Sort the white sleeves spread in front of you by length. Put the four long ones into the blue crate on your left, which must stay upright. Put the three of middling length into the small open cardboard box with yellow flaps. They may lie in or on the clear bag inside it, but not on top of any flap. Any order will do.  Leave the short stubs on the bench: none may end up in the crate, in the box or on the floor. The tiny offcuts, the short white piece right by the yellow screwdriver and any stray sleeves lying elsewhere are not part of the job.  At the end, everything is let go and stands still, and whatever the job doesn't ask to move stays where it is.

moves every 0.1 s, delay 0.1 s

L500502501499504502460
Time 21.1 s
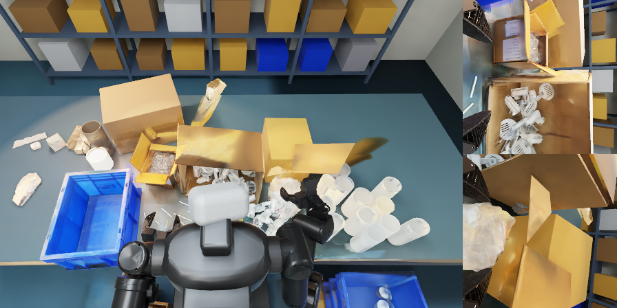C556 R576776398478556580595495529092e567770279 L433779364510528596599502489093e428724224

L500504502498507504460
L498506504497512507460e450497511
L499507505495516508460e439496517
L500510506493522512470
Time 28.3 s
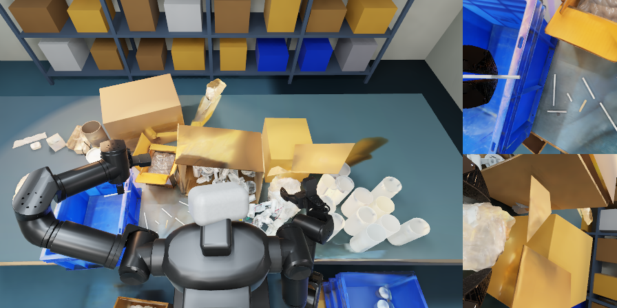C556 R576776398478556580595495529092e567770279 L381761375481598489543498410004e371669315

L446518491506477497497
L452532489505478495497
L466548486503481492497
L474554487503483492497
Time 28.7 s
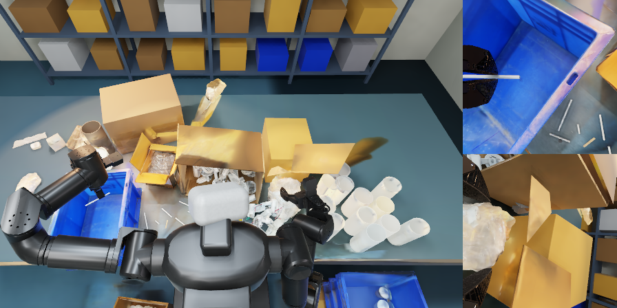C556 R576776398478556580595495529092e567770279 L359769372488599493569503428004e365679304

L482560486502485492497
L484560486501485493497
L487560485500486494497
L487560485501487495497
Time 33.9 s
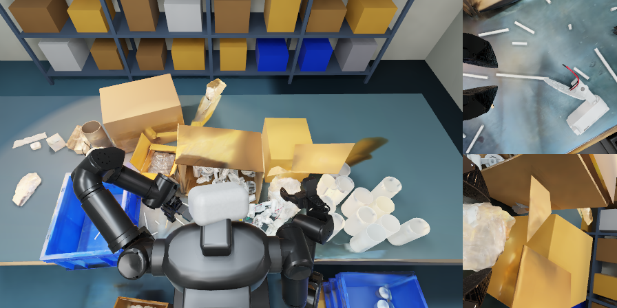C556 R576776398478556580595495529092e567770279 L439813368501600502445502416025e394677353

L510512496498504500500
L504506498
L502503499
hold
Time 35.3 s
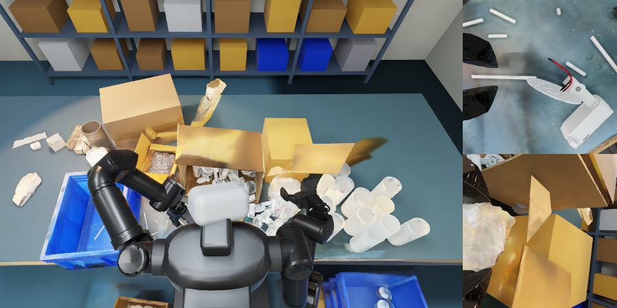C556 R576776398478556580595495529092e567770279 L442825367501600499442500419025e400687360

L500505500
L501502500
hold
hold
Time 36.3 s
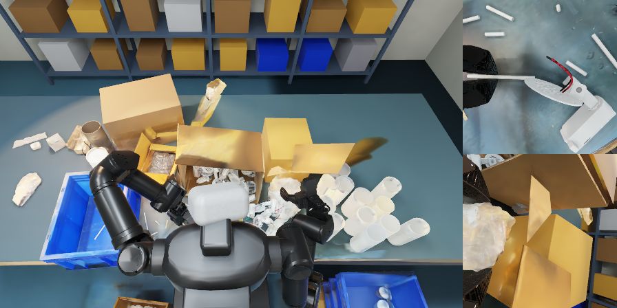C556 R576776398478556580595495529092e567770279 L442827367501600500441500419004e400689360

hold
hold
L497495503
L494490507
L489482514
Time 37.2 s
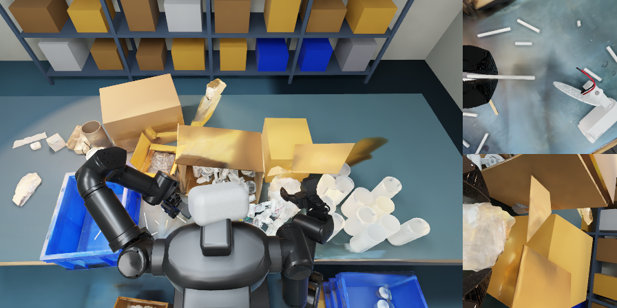C556 R576776398478556580595495529092e567770279 L435814373499600499446499416004e394678353

L477440514504482502497
L476439516506482501497
L474439515506482501497
L471441514506482501497
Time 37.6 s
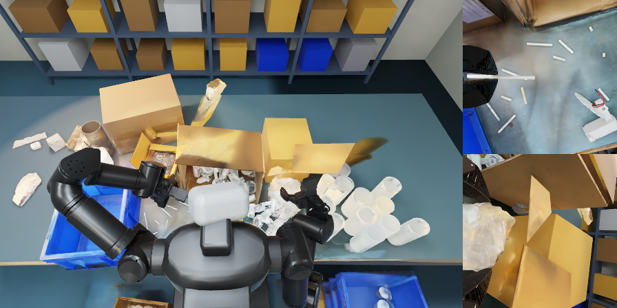C556 R576776398478556580595495529092e567770279 L424791377495600503470501405004e385666337

L469444514507481501497
L461450511507479501497
L454455510507478501497
L445469507506475499497
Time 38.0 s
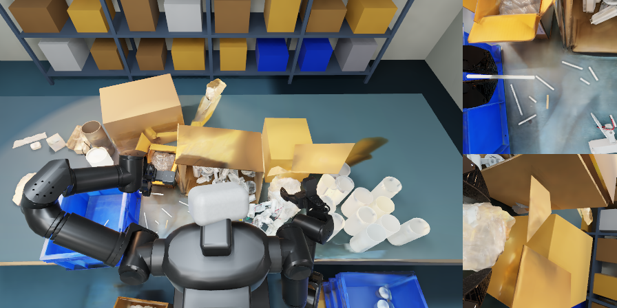C556 R576776398478556580595495529092e567770279 L409769381490599509498509400004e377660319

L439478506506473498497
L435489502507472497497
L434495502508472497497
L436508498507472496497
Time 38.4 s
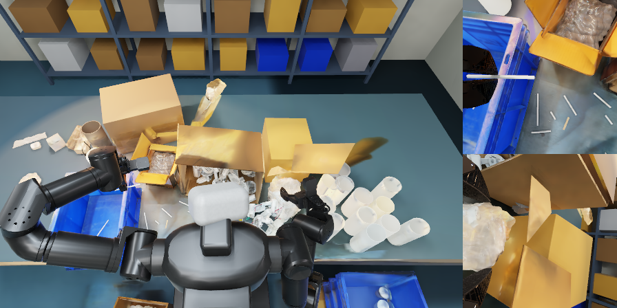C556 R576776398478556580595495529092e567770279 L384761382488598514536517408004e370665304

L438516497507472495497
L451535493504474494497
L461550491503476493497
L477562488500479491497
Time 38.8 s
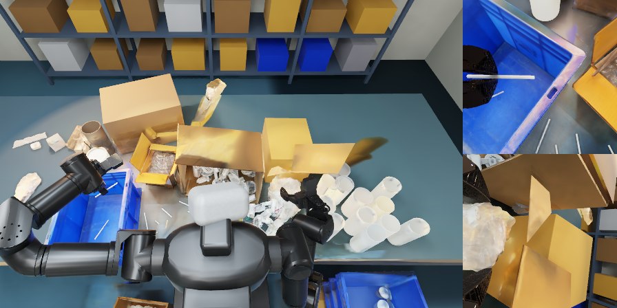C556 R576776398478556580595495529092e567770279 L362770380488598518568522430004e365675297

L483565488499481492497
L489567488497482494497
L491567487496483496497
L495562488495487497497
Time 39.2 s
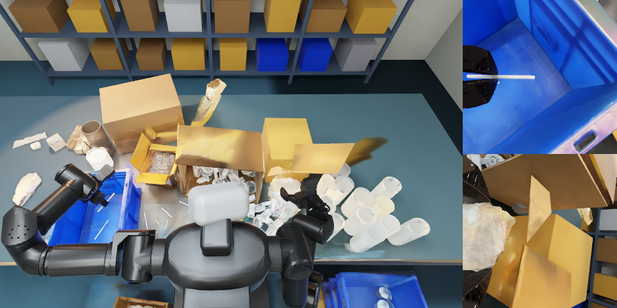C556 R576776398478556580595495529092e567770279 L355796376492599515586514452004e362691299

L495555487494489499497
L496543491496492501497
L498534493497494501497
L498522495497496501497
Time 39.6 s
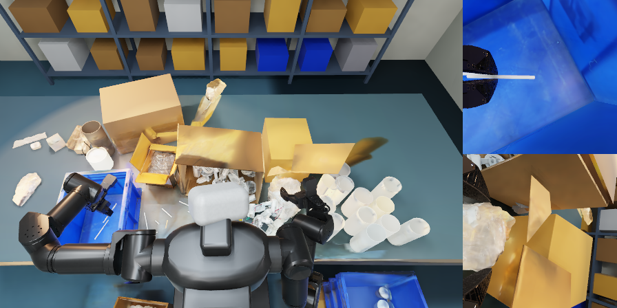C556 R576776398478556580595495529092e567770279 L353816371491599508592511464004e362707303

L500515496498498501497
L501507499
L500503499
hold
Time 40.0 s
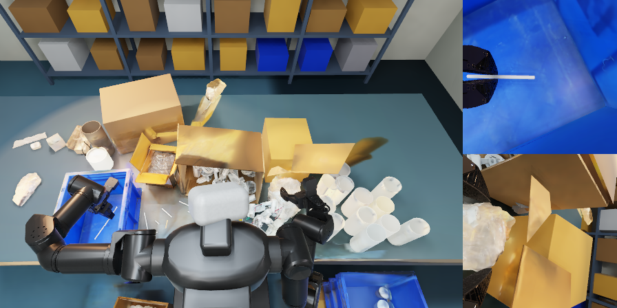C556 R576776398478556580595495529092e567770279 L352821370490599505593511466004e363712305

hold
hold
L500500500500500500523
L500499500500500500523
L502491503501501499518
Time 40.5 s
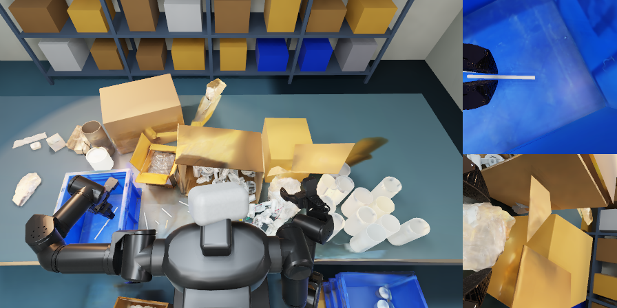C556 R576776398478556580595495529092e567770279 L352821370490599505593511466013e363712304

L503484505503502499507
L506470510506504499500
L508461511507505499500
L510448514509506501500
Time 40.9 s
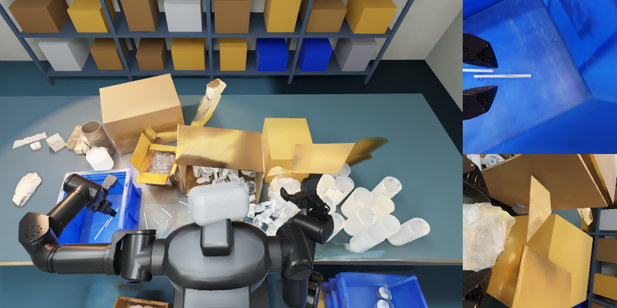C556 R576776398478556580595495529092e567770279 L355813373493599511592511463025e362703302

L512442513509506501500
L513438511509505502500
L514438509509503504500
L519440508509504505500
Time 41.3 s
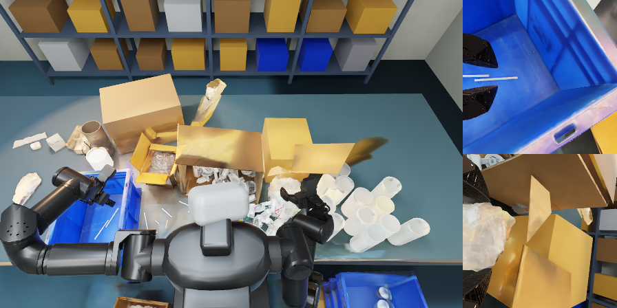C556 R576776398478556580595495529092e567770279 L361790378493597525590517459025e363683297

L524441508509504505500
L535448508507506506500
L542454507506508507500
L555474505505509503500
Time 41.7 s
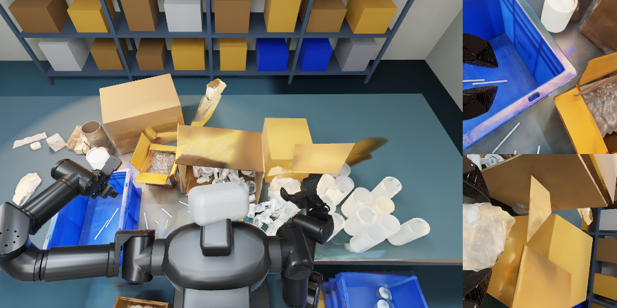C556 R576776398478556580595495529092e567770279 L372768382487593535585529457025e366672293

L561490503503508501500
L564510497499506498500
L561519495498504496500
L559526490497501495500
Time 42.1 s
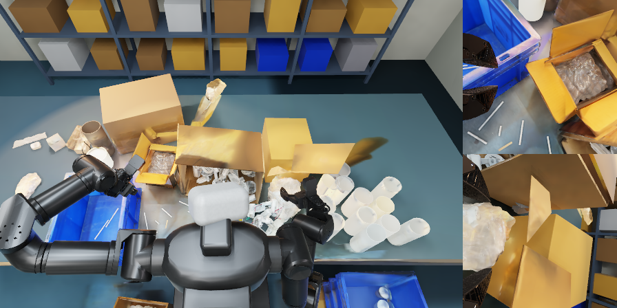C556 R576776398478556580595495529092e567770279 L396766383490591539582530451025e367672300

L557527486497499495500
L553528482495498494500
L551527480494497494500
L550526479494495495500
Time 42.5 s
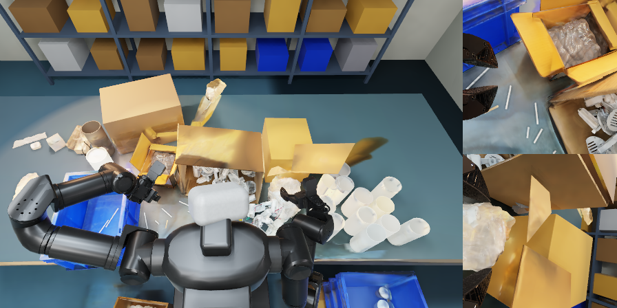C556 R576776398478556580595495529092e567770279 L419776379497593536586521453025e370671314

L550526477494495495500
L549526475493494495500
L548525473491494495500
L548526473491494496500
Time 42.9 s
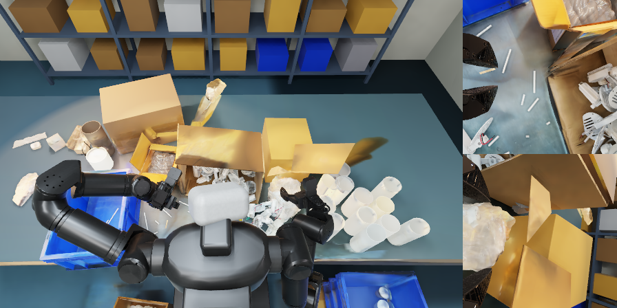C556 R576776398478556580595495529092e567770279 L439786372501596528592510462025e377671331

L548526473491493497500
L549528471491492497500
L548529472491492497500
L547531470490491498500
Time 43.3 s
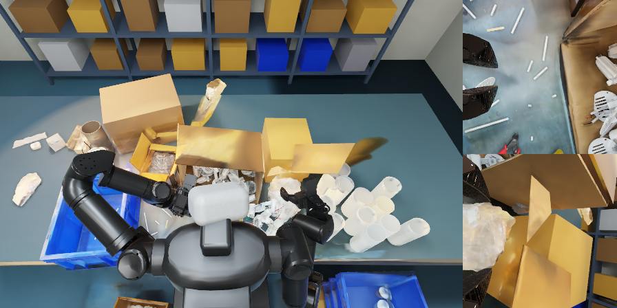C556 R576776398478556580595495529092e567770279 L458796364504598517597501474025e389678349

L545532473491489499500
L538532475492489500500
L531531477493490501500
L522526481494491502500
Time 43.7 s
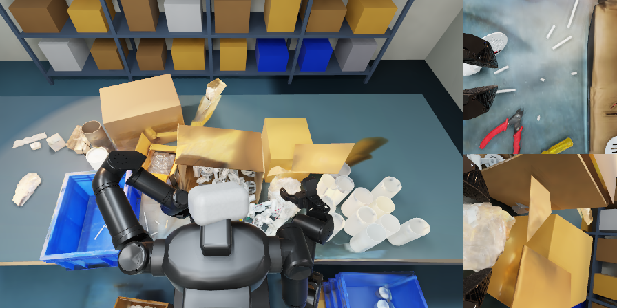C556 R576776398478556580595495529092e567770279 L475809355503600506600498491025e403693362

L516522484495493502500e513538505
L510515490497495501500e504531500
L507511491497496500500
L503505496
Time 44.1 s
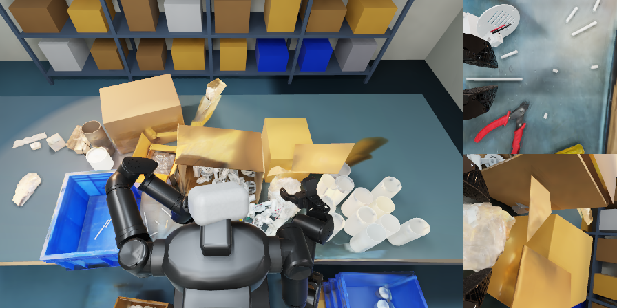C556 R576776398478556580595495529092e567770279 L480817350500600501600500501025e409706365

L502501498
hold
hold
hold
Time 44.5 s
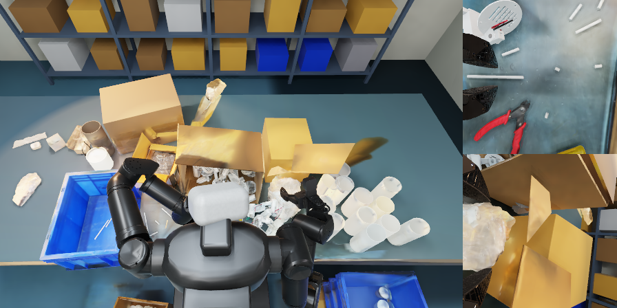C556 R576776398478556580595495529092e567770279 L481817349500600500600500502025e410708365

hold
L500506500
L500512500
L499517499
L499519499e501518497
L499516499e499517497
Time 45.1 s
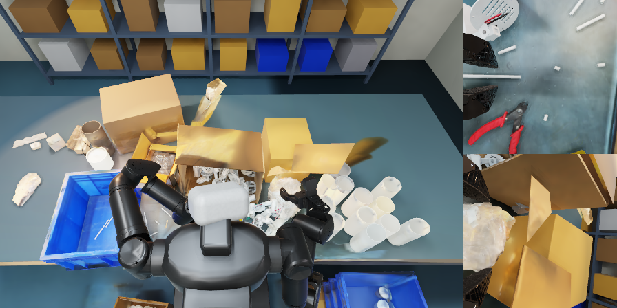C556 R576776398478556580595495529092e567770279 L481822349500600500600500502025e411710365

L499513498
L500508499
L500506499
L500503499
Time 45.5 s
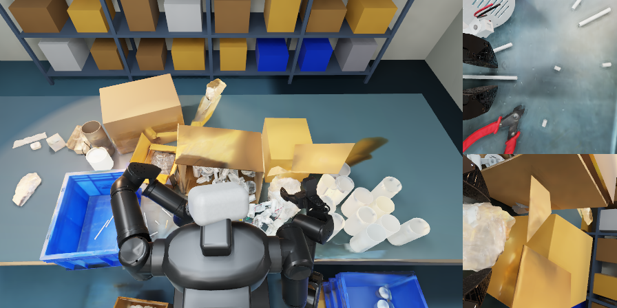C556 R576776398478556580595495529092e567770279 L481827349500600500600500502025e411715364

hold
hold
hold
L500500499500501500475
L500500499500500500475
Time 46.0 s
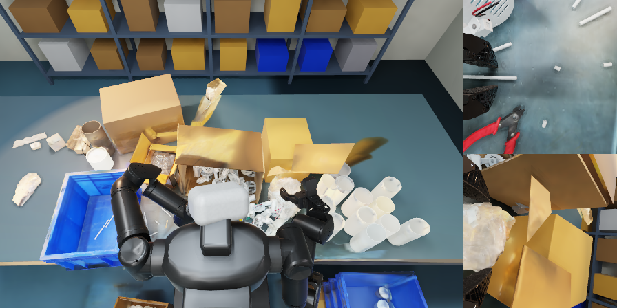C556 R576776398478556580595495529092e567770279 L481827349500600500600500502021e411715364

L500500500500500500483
hold
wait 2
L500493502
L500487504
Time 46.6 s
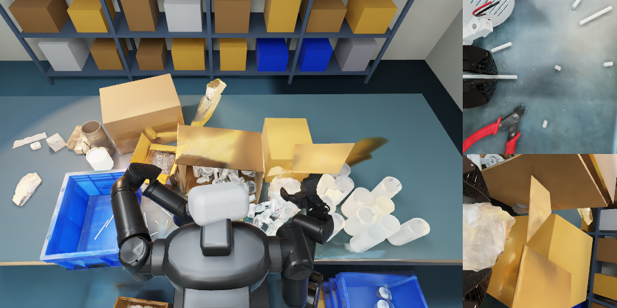C556 R576776398478556580595495529092e567770279 L481827349500600500600500502004e411714364

L500477508
L499470510
L491461516501501500497
L481455521500502500497e465476487
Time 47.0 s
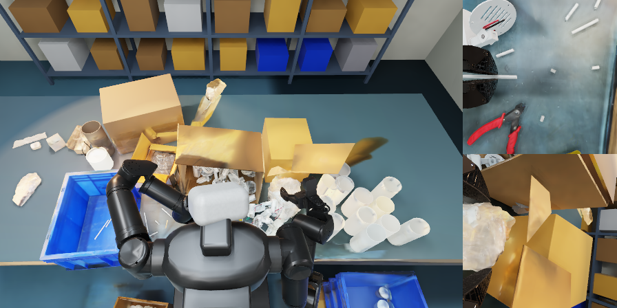C556 R576776398478556580595495529092e567770279 L480818351499600499600501501004e406708363

L469454526501502501497e455476479
L463455529502500502497
L458458528503500502497
L455460529504500502497
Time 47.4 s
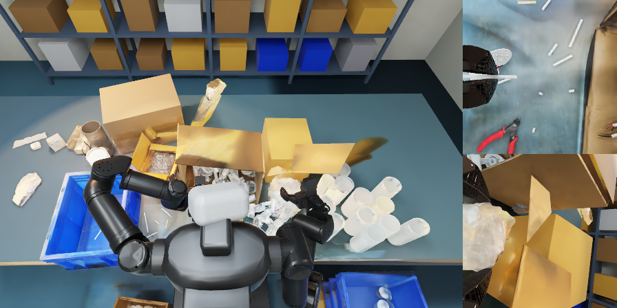C556 R576776398478556580595495529092e567770279 L466800360497600499600503498004e391698355

L451463527505500503497
L450465528507500503497
L449466528508499503497
L448466527508499502497
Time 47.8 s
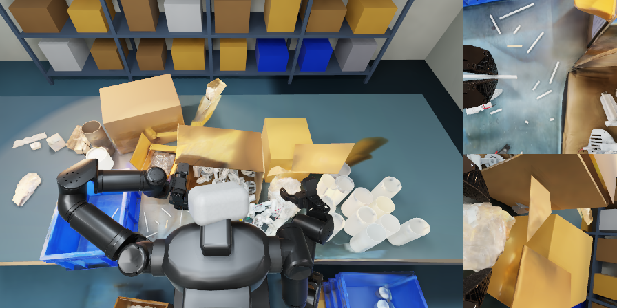C556 R576776398478556580595495529092e567770279 L446785369492599506600508496004e377690340

L447467526509499502497
L447468525510498502497
L447468523511498502497
L446468522512497502497
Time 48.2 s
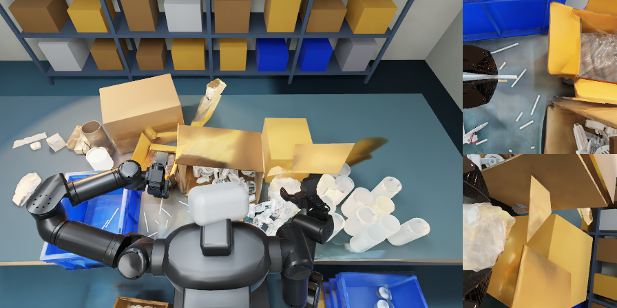C556 R576776398478556580595495529092e567770279 L424772378488597519599513497004e367691321

L444469519512497502497
L442470516512497502497
L440474511511496503497
L438478507510495504497
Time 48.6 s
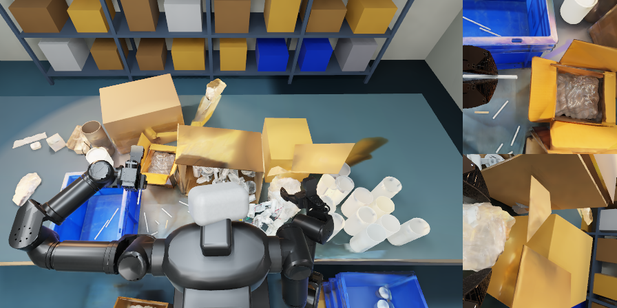C556 R576776398478556580595495529092e567770279 L401761384483593533598518501004e362698304

L439496498505494504497
L440512490501494503497
L449530482496492500497
L456541479493490497497
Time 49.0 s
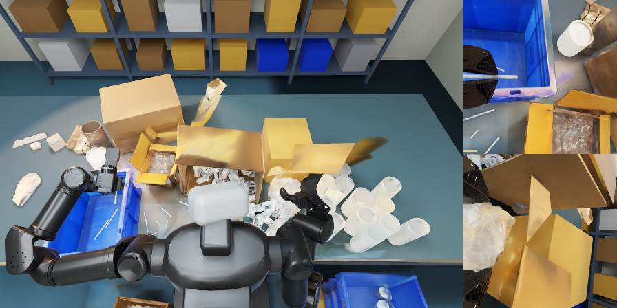C556 R576776398478556580595495529092e567770279 L376761381475590537597524509004e361707293

L464550475491491496497
L469554474490491496497
L477557473489491496497
L481558472488492497497
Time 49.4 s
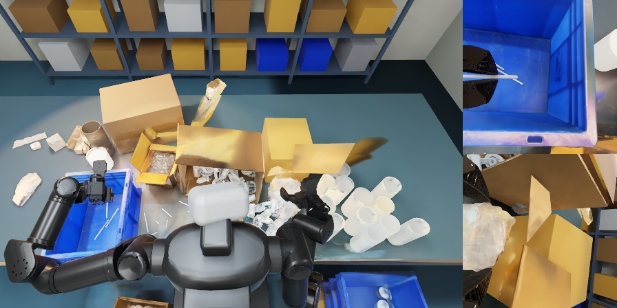C556 R576776398478556580595495529092e567770279 L363781372476594523596520519004e362712288

L484559472488493498497
L485559472488493499497
L488553473489495500497
L489547474491498501497
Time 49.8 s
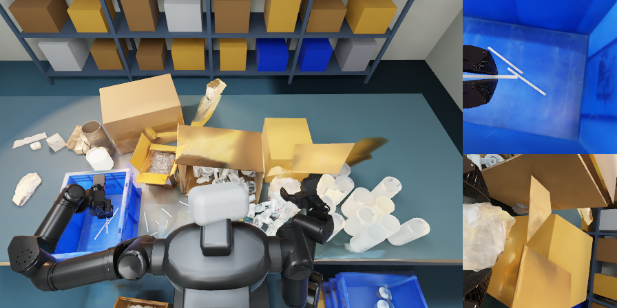C556 R576776398478556580595495529092e567770279 L357804361478597506595520525004e362711291

L492537479493499501497
L493530482494500501497
L494520489496501501497
L496513491497500501497
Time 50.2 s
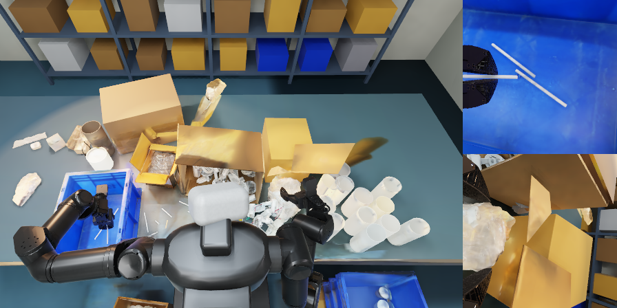C556 R576776398478556580595495529092e567770279 L354819354478597497594522524004e362709295

L498506496
L499502498
hold
hold
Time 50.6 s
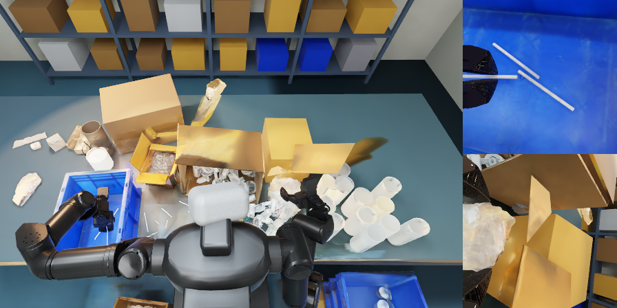C556 R576776398478556580595495529092e567770279 L354821352477597495594524523004e362708297

L499499500500500500523
L499498500500500500523
L500494506502502500518
L501490511505503500507
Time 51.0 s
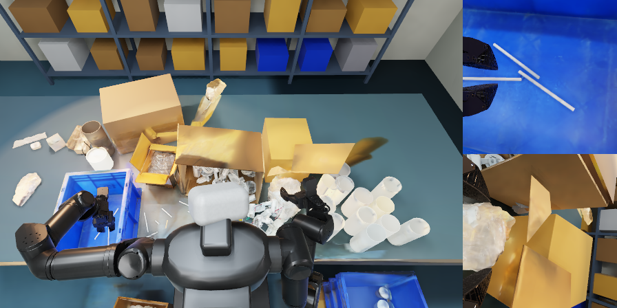C556 R576776398478556580595495529092e567770279 L354820353477597495594524523021e362708296

L505481519509505499500
L505473523511507499500
L508460529514509500500
L511452530516511501500
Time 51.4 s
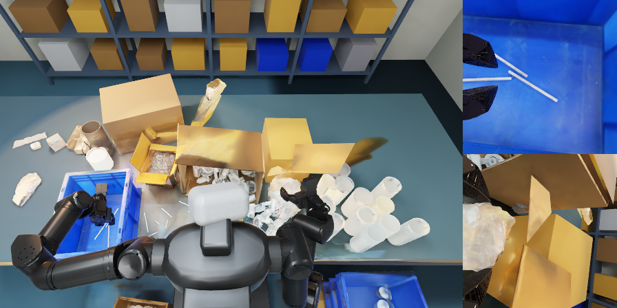C556 R576776398478556580595495529092e567770279 L354812359477597509596522517025e362712289

L513445527516513502500
L515441523516513503500
L517437520515514505500
L520436516513514506500
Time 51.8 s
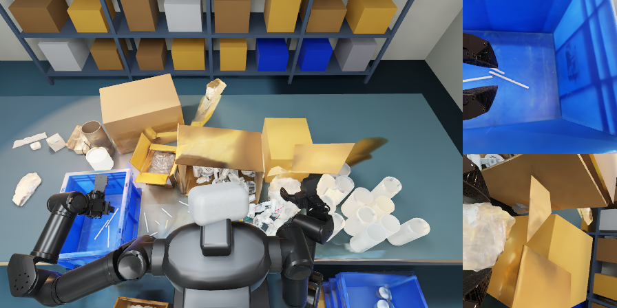C556 R576776398478556580595495529092e567770279 L360791369477592533597524504025e365716279

L527438514511515507500e499488492
L533442512510516508500e497482497
L545458507505520507500
L555472503501522506500
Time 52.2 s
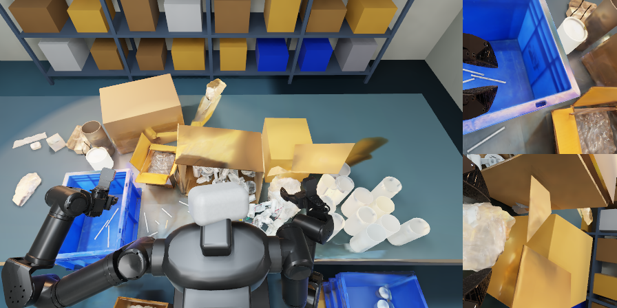C556 R576776398478556580595495529092e567770279 L372768374478584550593533486025e365713276

L561494499497523504500
L561510495495524503500
L552532488490523503500e495482526
L542544484486521503500e496481531
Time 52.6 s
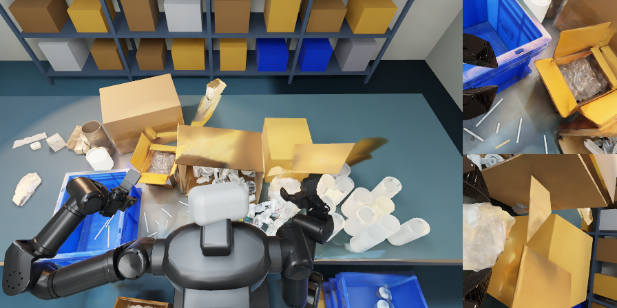C556 R576776398478556580595495529092e567770279 L396767374491586551582535455025e362708285

L529556476482518503500
L519560474480516504500
L512562470479514504500
L507562470479513505500
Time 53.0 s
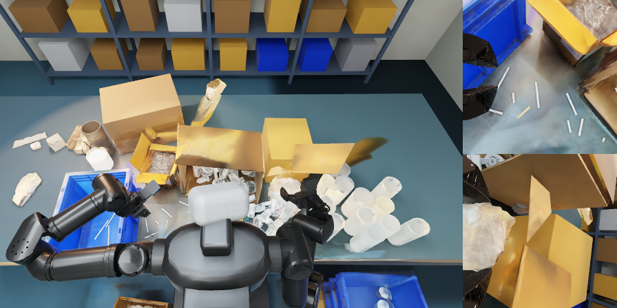C556 R576776398478556580595495529092e567770279 L406789366498595530566524429025e361702299

L503556470480512505500
L501549473482511505500
L499538478486509505500
L499530481489507504500
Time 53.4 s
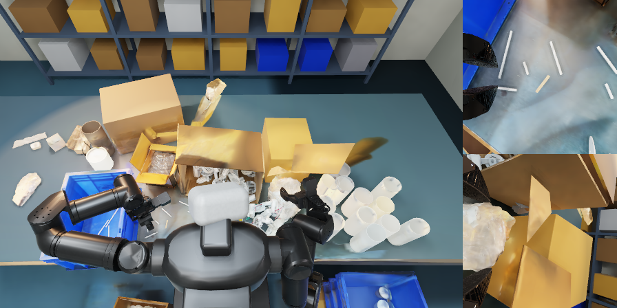C556 R576776398478556580595495529092e567770279 L408810356494600505553507415025e364702316

L499520487493505503500
L499513491495503502500
L500506496
L500502500e502496504
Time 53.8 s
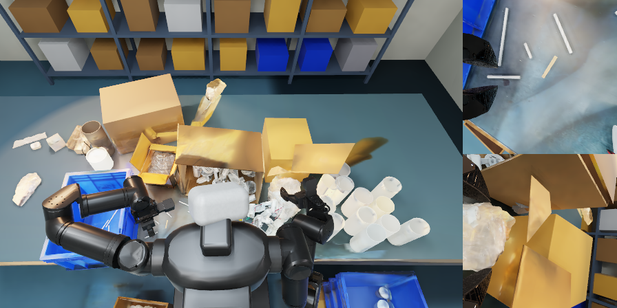C556 R576776398478556580595495529092e567770279 L408817351491600495547500412025e367703325

Le501495502
hold
hold
hold
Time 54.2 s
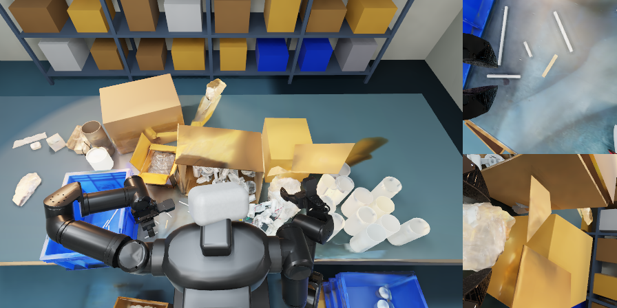C556 R576776398478556580595495529092e567770279 L408818351491599495547500412025e368702326

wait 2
L499506500
L499512500
L499517498
L500518498
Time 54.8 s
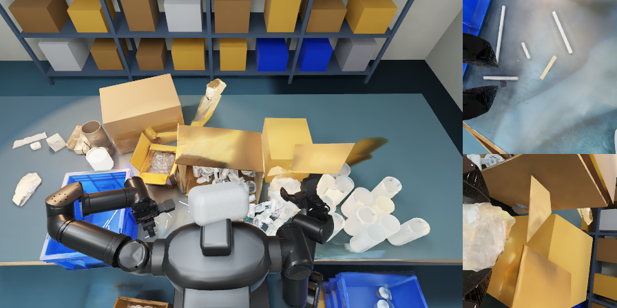C556 R576776398478556580595495529092e567770279 L408821352491600496547500412025e368703327

L499516498
L499513498
L499508498
L500505499
